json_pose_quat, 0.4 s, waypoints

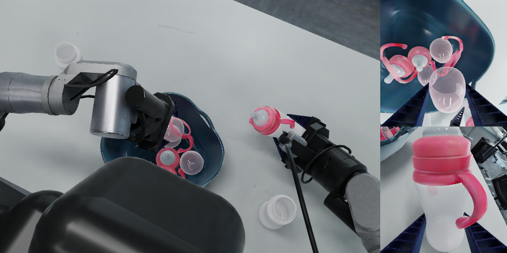R 467 -128 83, 41 74 -53, 87 -16 46, 60. L 335 108 123, 24 -16 -96, 97 10 22, 59. Camera 90 -62 1037, 28 14 -95, 44 -90 0
{"right": {"position": [0.467, -0.128, 0.083], "rotation": [0.119, -0.599, -0.637, -0.471], "gripper": 0.060}, "left": {"position": [0.335, 0.108, 0.123], "rotation": [0.144, 0.672, 0.726, 0.021], "gripper": 0.059}}

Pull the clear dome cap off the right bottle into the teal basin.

{"right": {"position": [0.467, -0.127, 0.083], "rotation": [0.118, -0.599, -0.637, -0.470], "gripper": 0.020}, "left": {"position": [0.311, 0.146, 0.078], "rotation": [0.079, 0.651, 0.753, 0.047], "gripper": 0.018}}
